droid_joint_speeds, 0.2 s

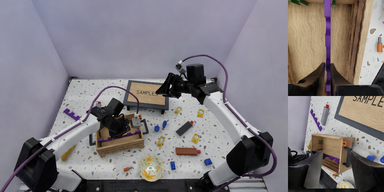R joints 17 91 86 -31 -29 31, 382 -83 282, 53 68 -51, 25 -70 -67, 52. L joints -33 83 61 -48 16 42, 234 125 112, 11 -40 -91, -97 -23 -2, 8. Camera -110 21 871, 62 -2 -78, -2 -100 2

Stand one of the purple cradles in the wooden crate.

[0.00, 0.00, 0.00, 0.00, 0.00, 0.00, 0.40, 0.01, 0.04, -0.01, 0.04, 0.01, 0.02, 1.00]
